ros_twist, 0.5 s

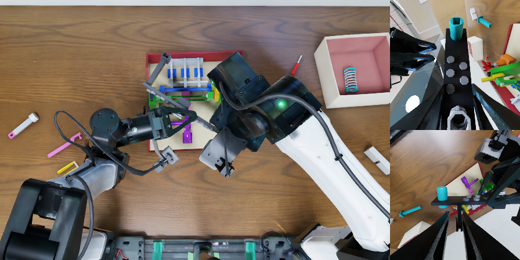R 244 -45 260, 20 18 -96, 49 83 26, 24. L 289 33 217, 25 -97 2, 30 6 -95, 46. Camera 24 27 900, 32 0 -95, 0 -100 0

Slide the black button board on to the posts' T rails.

right_twist: {linear: {x: -0.009, y: -0.007, z: -0.026}, angular: {x: 0.40, y: -0.57, z: -1.09}}
right_gripper: {position: 0.024}
left_twist: {linear: {x: 0.123, y: -0.041, z: 0.016}, angular: {x: 0.03, y: 0.69, z: 0.10}}
left_gripper: {position: 0.001}
